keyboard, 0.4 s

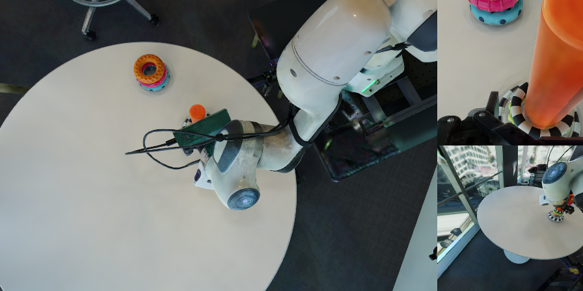R -53 981 266, -31 68 66, 91 0 42, 88. Camera 1066, 0 98 20, 100 0 0

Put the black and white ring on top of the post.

> d5 r13 s12
